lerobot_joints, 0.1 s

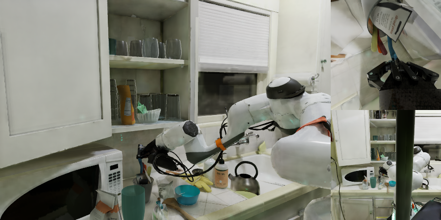R joints -94 67 71 -109 -142 158 113, 680 -314 195, 83 -23 -50, 49 74 47, 10. Camera 167 555 523, 39 -91 -10, -92 -40 -1
{"j1.pos": -93.6, "j2.pos": 67.1, "j3.pos": 71.2, "j4.pos": -109.3, "j5.pos": -142.3, "j6.pos": 158.1, "j7.pos": 113.1, "grip.pos": 12}

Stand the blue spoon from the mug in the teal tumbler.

{"j1.pos": -94.9, "j2.pos": 63.5, "j3.pos": 75.7, "j4.pos": -115.9, "j5.pos": -144.1, "j6.pos": 144.5, "j7.pos": 115.8, "grip.pos": 0}
